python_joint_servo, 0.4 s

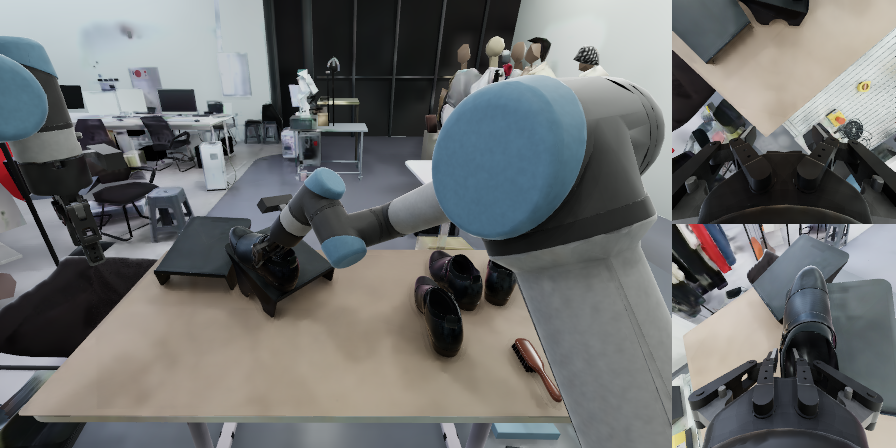R joints -149 -53 89 -159 -69 -11, 557 184 149, 25 58 -78, 77 -60 -20, 22. L joints -203 -116 116 -90 -91 18, 331 410 311, -1 0 -100, -67 -75 1, 85. Camera -120 2 583, 90 0 -45, 0 -100 0
right.servo_j([-2.601, -0.924, 1.552, -2.778, -1.198, -0.193])
right.gripper.move(0.022)
left.servo_j([-3.551, -2.026, 2.027, -1.565, -1.580, 0.322])
left.gripper.move(0.085)

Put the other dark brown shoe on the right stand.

right.servo_j([-2.607, -0.945, 1.558, -2.760, -1.195, -0.197])
